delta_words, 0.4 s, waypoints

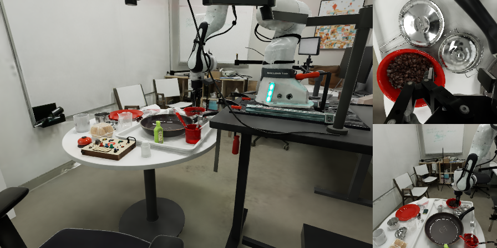R 66 312 1288, 0 100 1, -44 0 -90, 76. Camera 430, 0 33 95, 100 0 0

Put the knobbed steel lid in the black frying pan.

R right 2 down 36 near 20 tipaway 0 close 41
